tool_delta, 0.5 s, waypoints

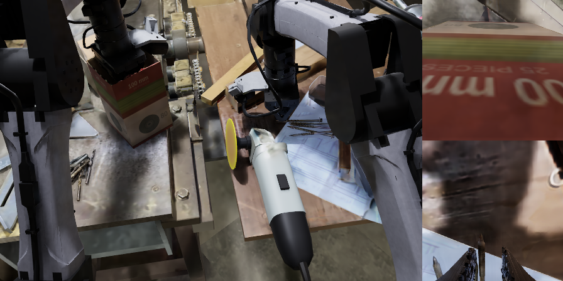R 122 545 527, 12 99 1, 6 -1 100, 23. L -198 463 542, 0 100 -2, 63 -2 -77, 22. Camera 567, -4 77 64, 100 6 0

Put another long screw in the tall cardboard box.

R499492514504499499499 L499501499500500500501
